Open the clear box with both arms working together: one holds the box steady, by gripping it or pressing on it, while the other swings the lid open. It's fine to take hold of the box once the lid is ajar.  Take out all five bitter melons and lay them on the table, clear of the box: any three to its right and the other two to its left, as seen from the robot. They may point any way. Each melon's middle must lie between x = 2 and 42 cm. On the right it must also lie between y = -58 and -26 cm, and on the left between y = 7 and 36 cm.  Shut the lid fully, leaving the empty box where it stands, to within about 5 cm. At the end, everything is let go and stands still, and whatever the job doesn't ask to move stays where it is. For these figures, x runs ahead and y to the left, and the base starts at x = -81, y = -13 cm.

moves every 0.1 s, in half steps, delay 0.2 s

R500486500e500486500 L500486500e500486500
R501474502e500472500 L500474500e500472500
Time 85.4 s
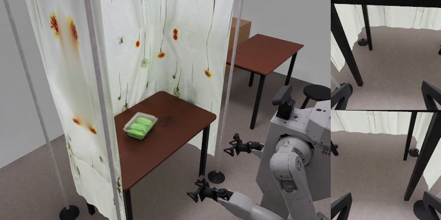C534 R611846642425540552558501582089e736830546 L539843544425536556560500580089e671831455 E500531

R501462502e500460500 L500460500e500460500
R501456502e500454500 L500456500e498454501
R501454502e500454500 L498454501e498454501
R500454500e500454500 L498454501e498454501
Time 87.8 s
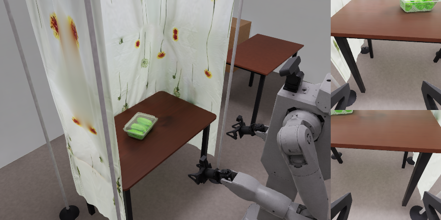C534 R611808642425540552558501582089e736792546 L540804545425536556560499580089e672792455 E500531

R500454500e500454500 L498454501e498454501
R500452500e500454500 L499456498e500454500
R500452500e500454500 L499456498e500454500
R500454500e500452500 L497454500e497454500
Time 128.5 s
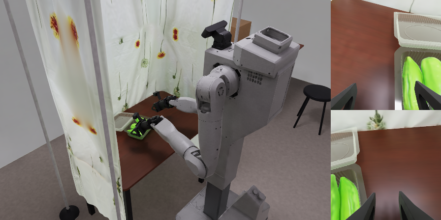C534 R479798695438559551567507574029e616776632 L448799631426557536539494592072e555776526 E500560

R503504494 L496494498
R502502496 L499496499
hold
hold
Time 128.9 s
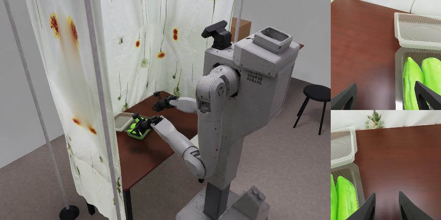C534 R480799695438559552568507573029e616776632 L448799631426557535539494592072e554776526 E500560

hold
R500496500
R485498475501494499540 L481496479
R471498451503490497540 L461496457
R451500420506484495529 L446496441
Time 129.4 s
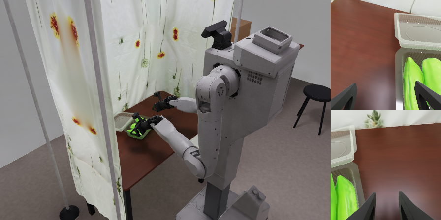C534 R480800695438560551568507573036e616776632 L447799631426557535539494592072e553775525 E500560

R440498406505480493510 L445498437
R438490413503482494500 L465500456
R448486431503486497500 L480500472
R464490455504490499500 L495502488
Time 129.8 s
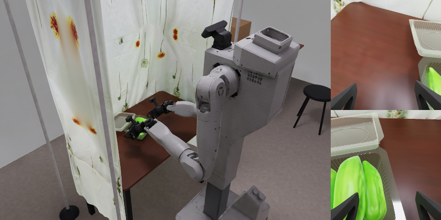C534 R472803678436562545559502581071e613776630 L437798620424556535538494592072e549774520 E500560

R476492474504494499500e487492515 L500500497
R490494493e495494518
R496492504
R500492508
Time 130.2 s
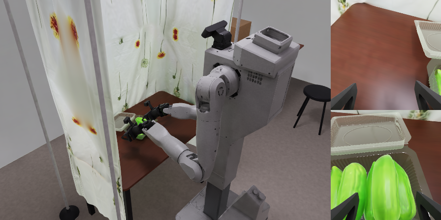C534 R466802668434562542554500584071e609775629 L435798618425556535538495592072e548774518 E500560

R498492507
R497492506
R498492504
R500494503
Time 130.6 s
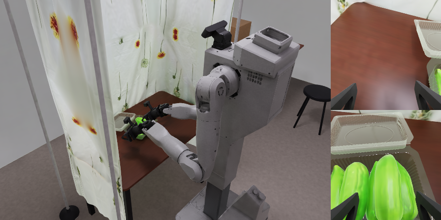C534 R465802668434562542553500585071e609775631 L435799618425556535539495592072e548774518 E500560

R501496501
R500496500
R500496500
R500496500
R500496500
R500496500
R500496500
hold
R500496500
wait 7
R500496500
hold
R488508505492498497493
R478520512485494495493
R472530517485494495495
R472532517489498494500
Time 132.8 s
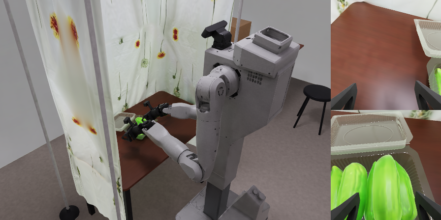C534 R465804670434564540553502585067e608775631 L435799618425556535539495592072e548774518 E500560

R477534505492498494500
R482530498495498494500e479488525
R489518497e488490528
R490508501
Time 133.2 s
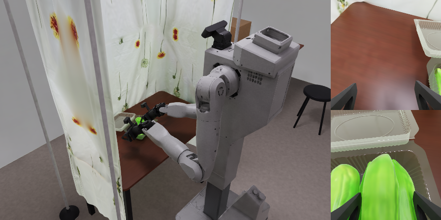C534 R461812673436569534552506585064e602773635 L435799618425556535539495592072e548774518 E500560

R497502508
hold
hold
R497496497
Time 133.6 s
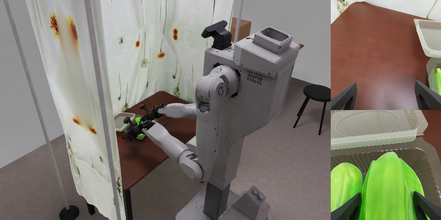C534 R459814672437570533551506586064e601773638 L435799618425556535539495592072e548774518 E500560

R499496499
R499496499
R499496499
R499496499
R500496500
hold
R500496500
R500496497
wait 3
R500498500499500499466
R500498500499500499466
R500496500500500500480
R501496501500500500485
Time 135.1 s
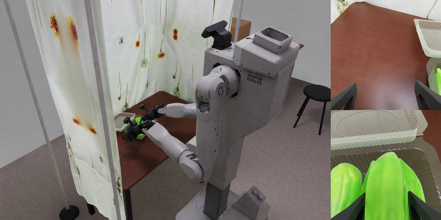C534 R459814672437570533551506586048e601773638 L435799618425556535539495592072e548774518 E500560

R503464503505502506485e513496518
R504430504508502512485e523498519
R535426541511510515490
R569444578512520513490
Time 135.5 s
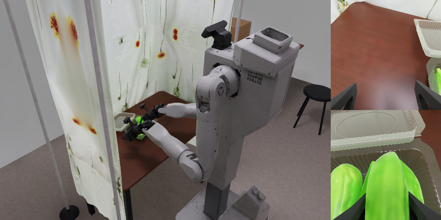C534 R460811672436569534552506585046e602773639 L435799618425556535539495592072e548774518 E500560

R599482602511526506490 L511500515503502497500
R611516597508526500490 L519504529506502495500
R609526592504526499490 L530506551510504493500
R602520591500526497490e553504478 L537506564513504491500
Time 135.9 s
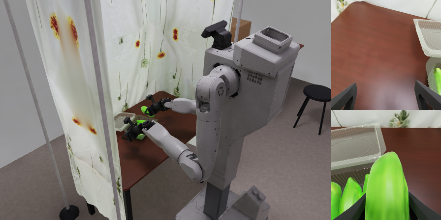C534 R471800687436560547562505578046e612774641 L436799619426557535539494592072e548774518 E500560

R600518593497526497490e542502475 L540504570516504491500
R595520589496526496490 L537504567516504491500
R593524580496524496490 L538506565513504491500
R594526585495522494490 L538506565513504491500
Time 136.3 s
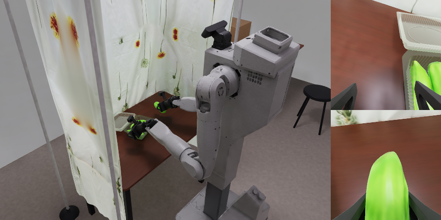C534 R492805708447561559576503565046e623776639 L443802630431558542542484590072e551775524 E500560

R601526592495524494490e519498485 L538502568516502491500
R603522600497526494490e511498485 L538502568516502491500e525502548
R586520579496522496490 L533502559512502492500
R560522548494516497490 L529502552510504493500
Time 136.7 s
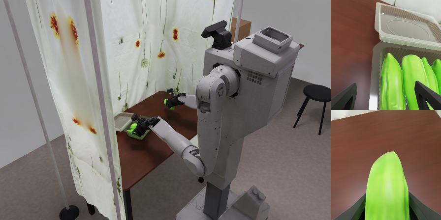C534 R511809727460564565586502550046e627776639 L451805641436559549543474587072e554776530 E500560

R541516533496510498490 L518496535509502495500
R531508528497508497490 L509496522506500497500
R516502515e491498490 L502494511
R504498504e491498487 L501492507
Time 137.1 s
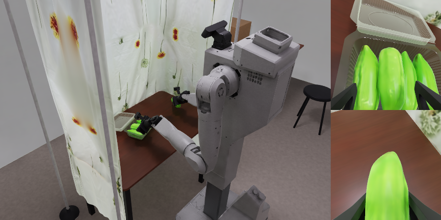C534 R522813737468567567591502541046e628776638 L456806650440558554543467584072e556777535 E500560

R497498497 L500492506
R496498493 L500492506
R499498496 L500492506
L500492506
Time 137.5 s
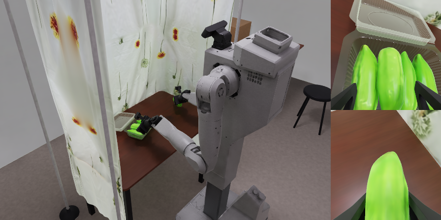C534 R525813740470567568592501539046e627776637 L456806650440558554543467584072e557777536 E500560

L501492504
L501494501
L501496501
L500496500
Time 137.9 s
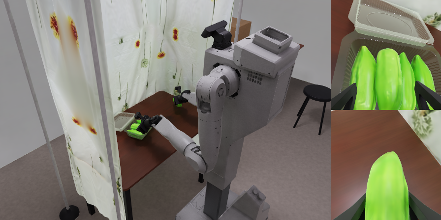C534 R525813740470567568592501539046e627776637 L456806651439558554543466584072e557777536 E500560

L500496500
L500496500
hold
L500496500
L500496500
L500496500
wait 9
R500502500 L503494503493498504482
R500506500 L507492507484496506482
R500512500 L511488515480496508491
R497512500497500500490 L511486517481496509500
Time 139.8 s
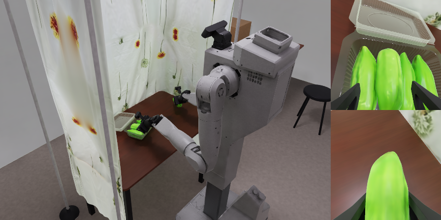C534 R525814739470567568592501539046e627776637 L456806651438559552543470585058e557777537 E500560

R497512500 L505486514480494510500
R499510501 L507492513476494509500
R499512501e489498491 L499504517477496502500
R499510501497500500490e486498491 L491514522482498498500
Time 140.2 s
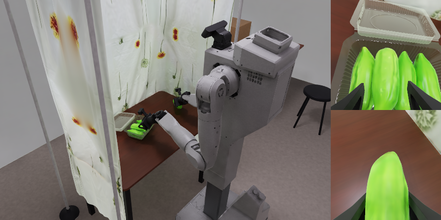C534 R525818739471569567592501540046e627776637 L458804653432561540541486590054e557777542 E500560

R496512498 L478532518486498494500
R499510501 L474544513492500491500e487494539
R501508504 L479542506496500490500e492494529
R498502504500502500490 L486534505496500493500
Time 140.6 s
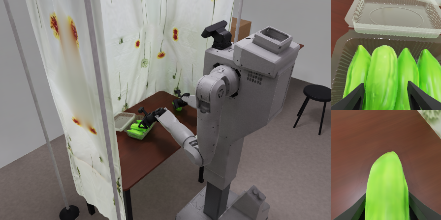C534 R524821737470570565592502540046e625776635 L457809657432566532540496592054e555777550 E500560

R497498506 L495524507
R497496506 L497518506499500496500
R498492507 L497512500
R500492506 L501508499
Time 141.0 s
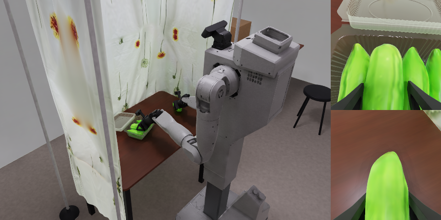C534 R524823737471571564592502540046e625776635 L454815658434569530539497592054e553776553 E500560

R498492504 L503508497
R498492504 L503508497
R498494504 L503508497
R498494504 L504508496
R500494503 L503506497
